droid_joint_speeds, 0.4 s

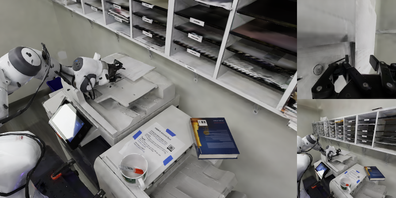R joints 62 70 -37 -85 55 192 92, 762 351 137, 82 5 -58, 58 -6 81, 56. Camera 46 -489 864, 57 49 -65, 65 -76 0

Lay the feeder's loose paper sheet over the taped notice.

[-0.03, 0.18, -0.18, 0.24, -0.03, -0.19, 0.17, 0.36]
